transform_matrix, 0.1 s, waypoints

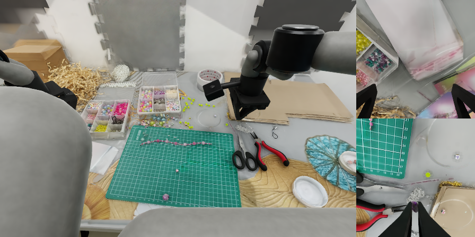R 411 -110 61, 0 0 -100, 100 7 0, 7. L 366 372 74, -1 0 -100, -76 65 1, 89. Base. Camera 66 61 404, 70 0 -72, 0 -100 1
right matrix: -0.068 0.998 0.004 0.411 0.998 0.068 0.004 -0.110 0.004 0.005 -1.000 0.061; gripper: 0.007
left matrix: -0.653 -0.757 -0.008 0.366 -0.757 0.653 0.004 0.372 0.002 0.009 -1.000 0.074; gripper: 0.089
base: 0.000 0.000 0.000

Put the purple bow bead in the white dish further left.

right matrix: -0.051 0.999 0.001 0.389 0.999 0.051 -0.002 -0.122 -0.002 0.000 -1.000 0.068; gripper: 0.000
left matrix: -0.653 -0.757 -0.005 0.367 -0.757 0.653 0.005 0.372 0.000 0.007 -1.000 0.074
